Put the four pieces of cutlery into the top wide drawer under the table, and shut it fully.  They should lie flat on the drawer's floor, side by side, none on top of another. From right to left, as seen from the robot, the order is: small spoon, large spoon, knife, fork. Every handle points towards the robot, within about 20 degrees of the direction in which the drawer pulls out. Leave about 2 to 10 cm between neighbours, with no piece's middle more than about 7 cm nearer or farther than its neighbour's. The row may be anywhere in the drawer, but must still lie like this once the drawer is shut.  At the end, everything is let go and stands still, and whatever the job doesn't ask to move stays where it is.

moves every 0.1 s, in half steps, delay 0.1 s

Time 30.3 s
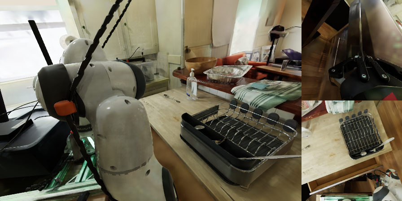C525 R482659335506541591559425529009e469519315

R452500479502496504491
R459500484502496504491
R463500486502494504491
R463500486502494504491
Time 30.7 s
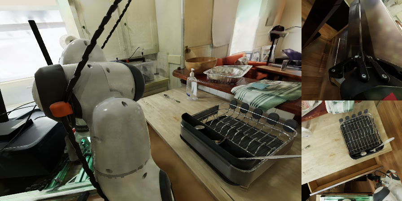C525 R480659334506541591559425529009e469519314

R469500489502494504491
R473500491502494504491
R478500494502494504491
R484500496502494504491
R484500496502494504529
R484500496502494504529
R484500496502494504528
R486500497502496504519
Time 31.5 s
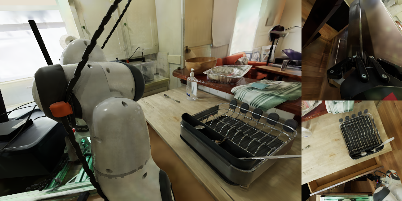C525 R480659334506541591559425530023e469519314

R490500497502498504509
R492498497
R496498498
R498496498
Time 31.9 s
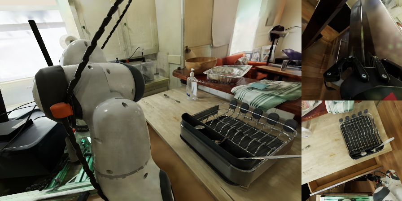C525 R479660334503541591559426531038e469520314

R500496498
R502496500
hold
hold
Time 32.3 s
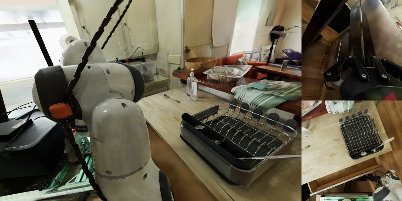C525 R478659333504540592560426530037e468520314

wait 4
R501484474
R501470448496502500500
R499470448
R507434450484510502500
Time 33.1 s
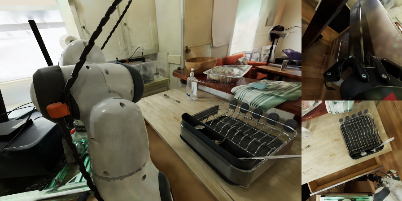C525 R478658330504540591560426530037e468519314

R514400459473518507500
R523368472461524510500
R532344485450526513500
R537330508446520517500
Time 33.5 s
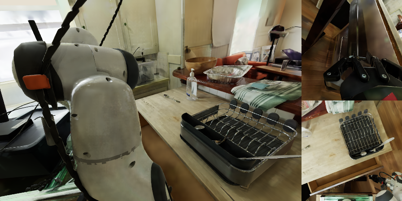C525 R480648321509550586565432533037e466507316

R526366525459512512500
R528366539458508514500
R532372547458500516493
R537364548456492520493
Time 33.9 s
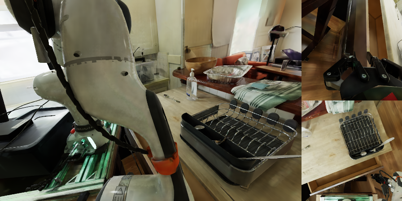C525 R487629320509566574572444542037e464481330

R545352555453484524490
R553344557453480524500
R555344558454478522491
R553348555456476520495
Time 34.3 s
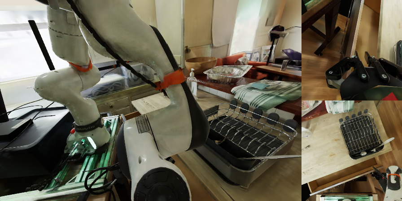C525 R496609326492580560573464558026e457463348

R553356555456480518491
R557362558456484516495
R560382564461494512494
R566400569463502506500
